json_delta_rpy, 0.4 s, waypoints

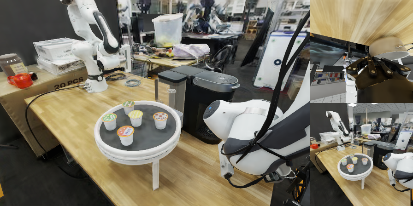R 265 79 53, -55 -45 -70, 60 -80 5, 6. Camera 261 584 527, 69 -52 -50, -61 -79 -2

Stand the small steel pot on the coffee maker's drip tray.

{"arm": {"position": {"x": 12.0, "y": 1.2, "z": 44.6}, "rotation": {"roll": 0.1, "pitch": 0.0, "yaw": -0.6}, "grip": 0.00}}
